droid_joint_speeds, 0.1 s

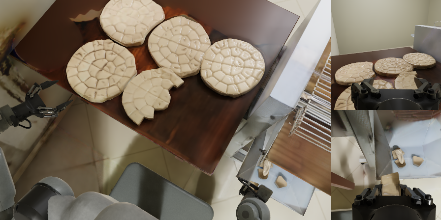R joints 2 15 -73 124 115 -11 55, 375 -284 -36, 40 -4 -92, -6 -100 2, 34. L joints 93 -70 -102 -118 -22 30 77, 293 451 236, 89 -36 -28, -37 -93 1, 89. Camera 133 -38 1217, 27 16 -95, 51 -86 0

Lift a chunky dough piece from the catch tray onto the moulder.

[0.22, 0.58, 0.31, 0.21, 0.81, 0.52, 1.06, 0.64, 0.00, 0.00, 0.00, 0.00, 0.00, 0.00, 0.00, 0.00]
